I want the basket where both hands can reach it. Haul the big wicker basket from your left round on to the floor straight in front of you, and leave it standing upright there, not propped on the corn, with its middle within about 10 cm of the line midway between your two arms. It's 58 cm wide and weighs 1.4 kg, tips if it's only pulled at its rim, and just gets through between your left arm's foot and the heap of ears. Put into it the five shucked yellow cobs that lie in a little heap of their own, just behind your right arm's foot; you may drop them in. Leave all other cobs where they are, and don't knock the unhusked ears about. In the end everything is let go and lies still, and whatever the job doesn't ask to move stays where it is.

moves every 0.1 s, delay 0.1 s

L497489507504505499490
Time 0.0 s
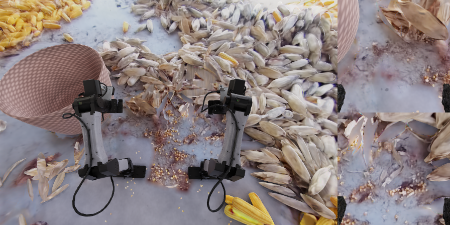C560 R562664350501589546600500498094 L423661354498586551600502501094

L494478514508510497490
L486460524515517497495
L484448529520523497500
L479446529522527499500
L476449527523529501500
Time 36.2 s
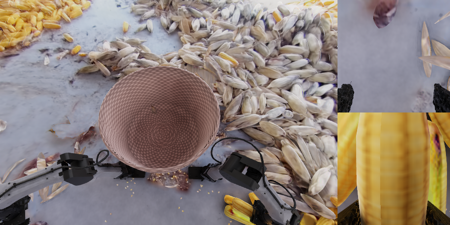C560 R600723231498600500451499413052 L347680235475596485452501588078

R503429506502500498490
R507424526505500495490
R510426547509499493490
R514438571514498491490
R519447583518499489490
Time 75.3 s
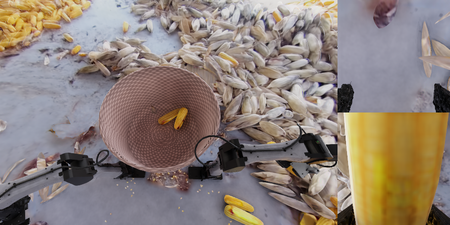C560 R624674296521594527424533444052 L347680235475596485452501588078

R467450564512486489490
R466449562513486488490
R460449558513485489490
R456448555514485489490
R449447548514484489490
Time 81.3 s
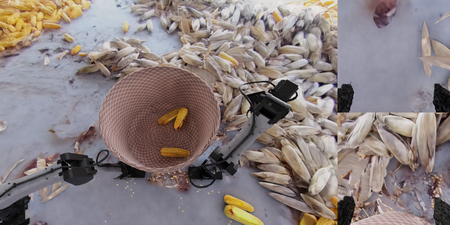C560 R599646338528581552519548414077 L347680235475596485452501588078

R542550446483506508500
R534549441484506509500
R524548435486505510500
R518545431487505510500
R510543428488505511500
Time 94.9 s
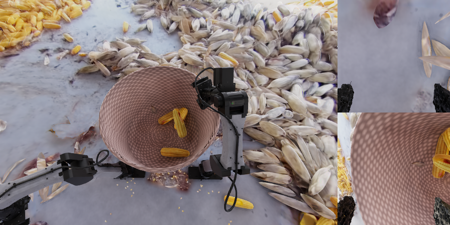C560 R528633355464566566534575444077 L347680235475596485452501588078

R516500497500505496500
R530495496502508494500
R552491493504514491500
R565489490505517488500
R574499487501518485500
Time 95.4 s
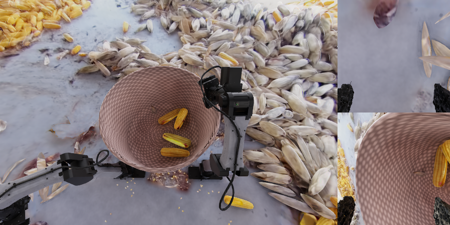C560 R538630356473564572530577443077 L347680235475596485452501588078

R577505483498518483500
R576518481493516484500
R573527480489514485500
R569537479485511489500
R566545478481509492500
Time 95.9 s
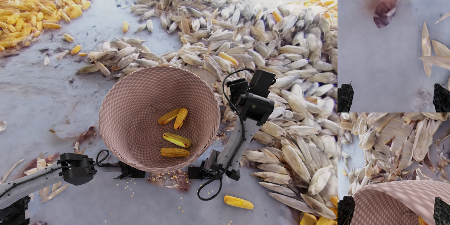C560 R571632351506567574524571433077 L347680235475596485452501588078

R563549475480507495500
R560553475479505498500
R556555467479504501500
R552554462481503503500
R543552452482503504500
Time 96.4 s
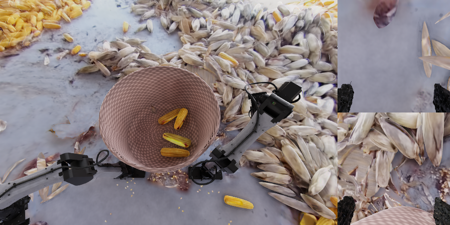C560 R599649340520581555513554417077 L347680235475596485452501588078

R536551446482502505500
R527548440483501505500
R522548436483501506500
R515547430483501507500
R509544427483500507500
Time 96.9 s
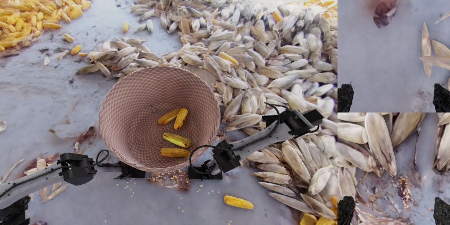C560 R614667317519591538500538408077 L347680235475596485452501588078

R502541424483500508500
R495540423484500509500
R486538422485499510500
R480536422485499511500
R472533424486498512500
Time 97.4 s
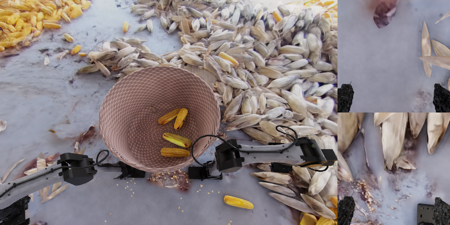C560 R617681287512597522488523403077 L347680235475596485452501588078

R466531426487498513500
R458533429489498514500
R454534432491498515500
R452536439492498514500
R451536444493497513500
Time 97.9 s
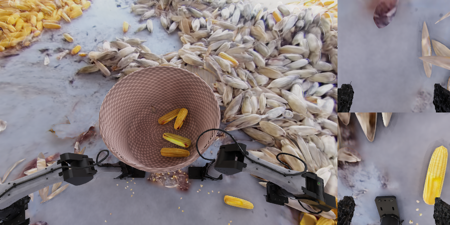C560 R607694257502599510478510403077 L347680235475596485452501588078

R456533456495496512500
R460527464496496510500
R472517480497495508500
R480510492499495507500
R485505501500495507500
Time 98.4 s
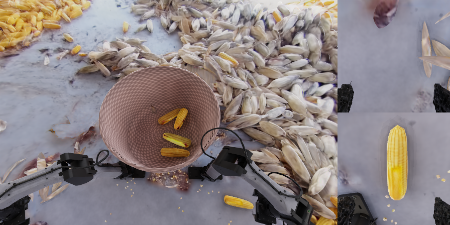C560 R595705241495600504475503403077 L347680235475596485452501588078

R485504504501496507500
R484504506502497507500
R483504506502498507500
R485503506502498507500
R488501506502499505500
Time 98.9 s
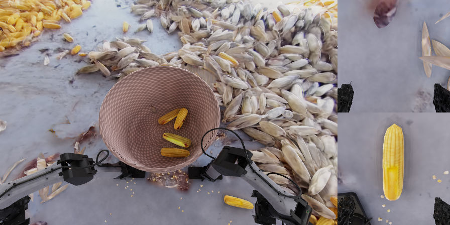C560 R594706240493600503479502402077 L347680235475596485452501588078

R491499505502500504500
R493499505502500503500
R495499503
R498499502
hold
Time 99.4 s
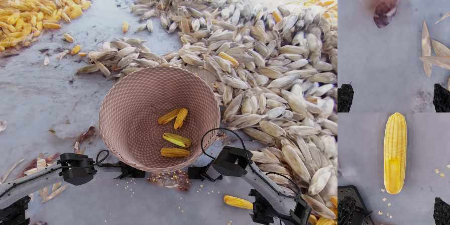C560 R592706241489599505479502402077 L347680235475596485452501588078

hold
hold
hold
R496514500500501501490
R491529501501501502490
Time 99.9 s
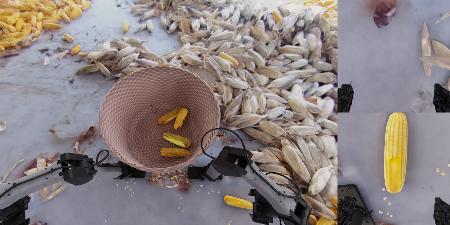C560 R591706242488599505479503402075 L347680235475596485452501588078

R488544501500501502495
R492549496497502499500
R500547492493501494500
R507544488491500491500
R512535485490500490500
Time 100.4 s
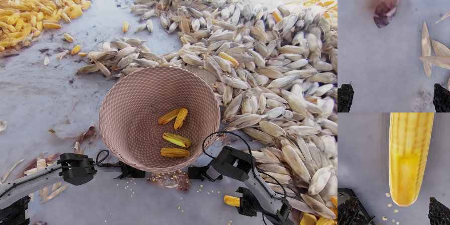C560 R583724247480597511477507403068 L347680235475596485452501588078

R514528484491500490500
R514523484492500492500
R512521486494500493500
R511515488495500495500
R509510490496500496500
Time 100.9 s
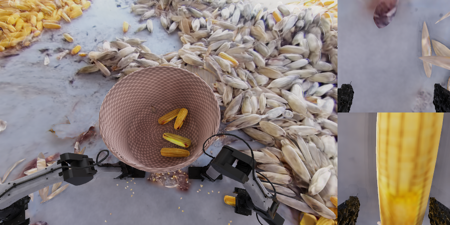C560 R584733246486599506478502402068 L347680235475596485452501588078

R508507492497500497500
R506506493
R505505494
R505505495
R503505496
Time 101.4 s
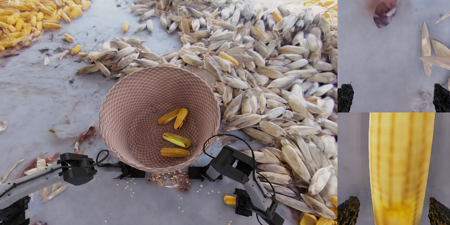C560 R585735244488599503478501402068 L347680235475596485452501588078

R502503497
R501502498
hold
hold
hold
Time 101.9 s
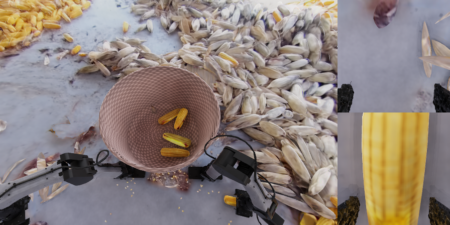C560 R586736243489599502478500402068 L347680235475596485452501588078

hold
R499499500501500500460
R500499500501500500460
R500499501500500500460
R500499501500500500460
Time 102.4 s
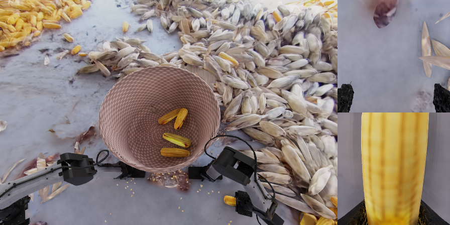C560 R585736243489599503478500402042 L347680235475596485452501588078

R500499501500500500460
R500499501500500500460
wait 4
R500484500501500501490
R499469500502500503490
R508448507505500502490
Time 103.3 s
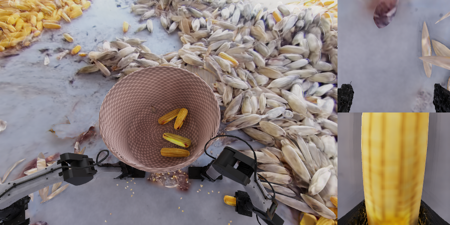C560 R585735243488599504478501402042 L347680235475596485452501588078

R517433513506500500490
R525431531510500498490
R528433550514501497490
R527441568518503496490
R525446576520505496490
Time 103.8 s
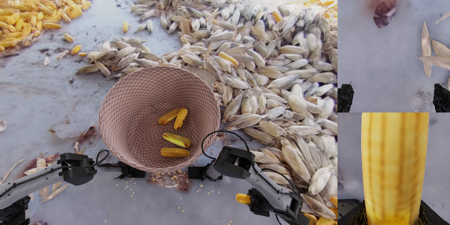C560 R596713248491599508483506402042 L347680235475596485452501588078

R522450581521506496490
R520450583522507496490
R518450584522508495490
R516450585522508496490
R511448585523508496490
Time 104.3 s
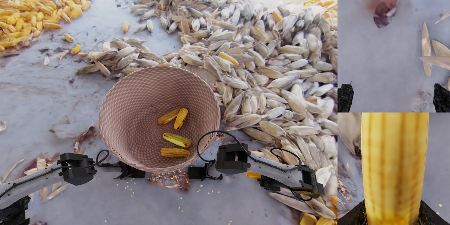C560 R608698276496596526486526404042 L347680235475596485452501588078

R508446584523508496490
R502443582524508498490
R498440581524507498490
R490436578525506499490
R484433576525504501490
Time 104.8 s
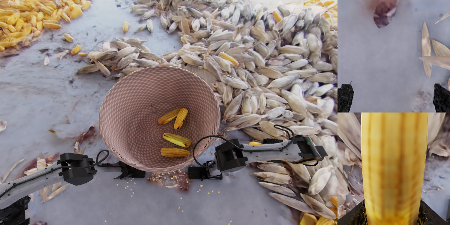C560 R613681307502589545487545412042 L347680235475596485452501588078

R476430571525503502490
R471427568524501502490
R463428563524499504490
R458427558523498505490
R450429552522496506490
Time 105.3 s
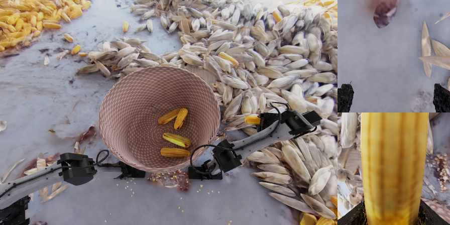C560 R604659333501577563490563423042 L347680235475596485452501588078

R445430547521494506490
R437437539519491506490
R431441532517489506490
R424451522514486505490
R418455513513484502490
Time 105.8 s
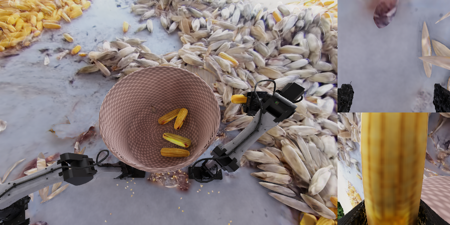C560 R582640350489566574496574433042 L347680235475596485452501588078

R414464504511482500490
R415469499510481498490
R419477496509480496490
R424485497508479496490
R432492500507481496490
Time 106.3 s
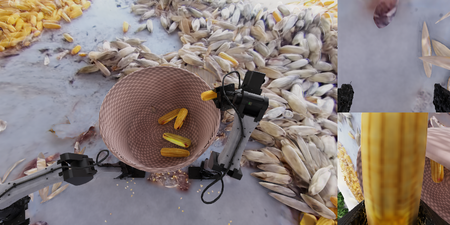C560 R545634351464564567517576437042 L347680235475596485452501588078

R438496503506483497490
R451494506508487498490
R460491507509490499490
R478487511510496501490
R489484512511500502490
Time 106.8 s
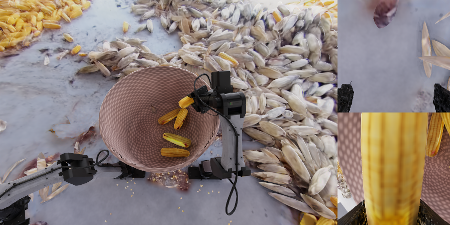C560 R521638348451569553537571441042 L347680235475596485452501588078

R496483514510502503490
R497483513510501503490
R496481511510500503490
R496481511510500503490
R496482510510500503490
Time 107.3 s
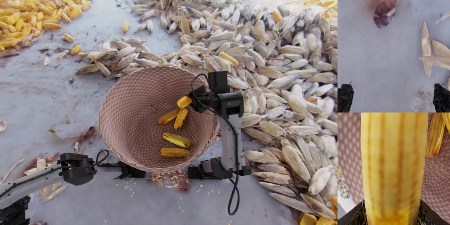C560 R520639349452569554538571441042 L347680235475596485452501588078

R497484509509500503490
R497486506507499502490
R498490502505499501490
R499493500503499501490
R499495499
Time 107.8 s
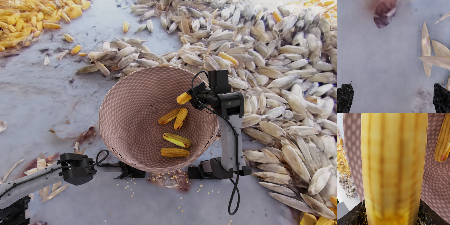C560 R519636352451565558536576446042 L347680235475596485452501588078

R499497498
R499498498
R499499498
R499499498
R499499498
hold
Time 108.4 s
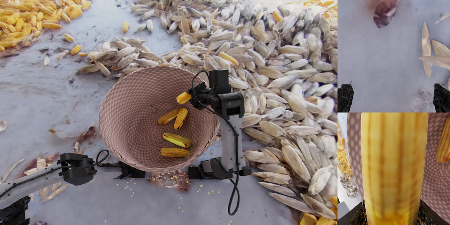C560 R519634352451564559536577447042 L347680235475596485452501588078

hold
hold
hold
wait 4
R500501499500500500536
R500501499500500500536
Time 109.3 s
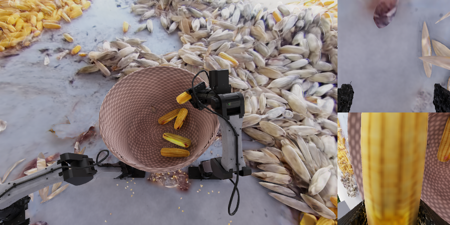C560 R519634352450564559536577447044 L347680235475596485452501588078

R500501499500500500531
R501503501
R500504503
R500505503
R500505503
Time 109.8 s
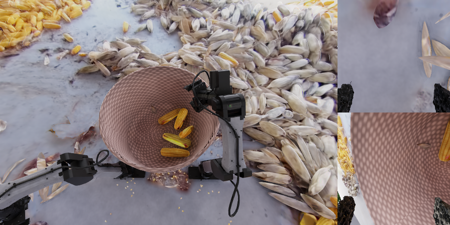C560 R519633351450562560536578449077 L347680235475596485452501588078

R513500500500502500500
R525495498502503501500
R536488492506505502500
R540483484508504502500
R533480476510502501500
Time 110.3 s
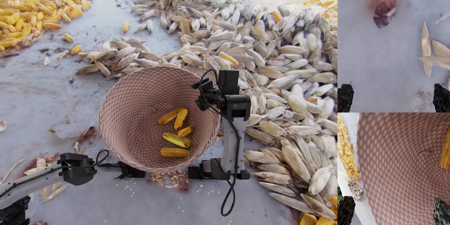C560 R528631352453559566530581449077 L347680235475596485452501588078

R525481473509500500500
R511488479506497500500
R501495485503496500500
R496501490500495500500
R497503492499497500500
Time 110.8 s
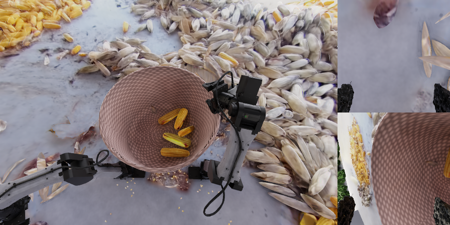C560 R537624347455551574528586457077 L347680235475596485452501588078

R499504493
R500504494
R500504495
R500503497
R500502498
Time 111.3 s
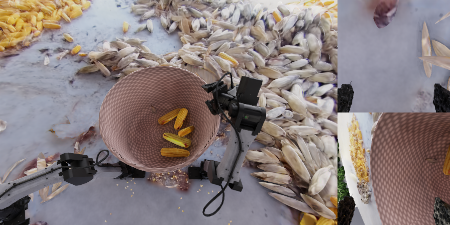C560 R536625346454551572529586458077 L347680235475596485452501588078

hold
hold
hold
hold
hold
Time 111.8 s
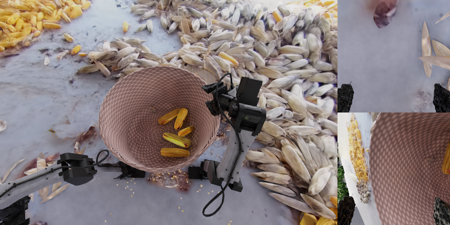C560 R536625345454551572529586457077 L347680235475596485452501588078

hold
hold
hold
hold
hold
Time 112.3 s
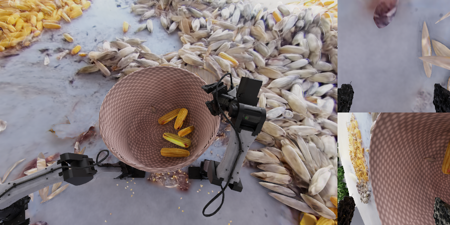C560 R536625345454551572529586457077 L347680235475596485452501588078

hold
hold
hold
hold
hold
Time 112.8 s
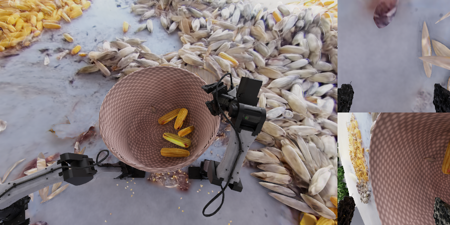C560 R536625345454551572529586457077 L347680235475596485452501588078

done
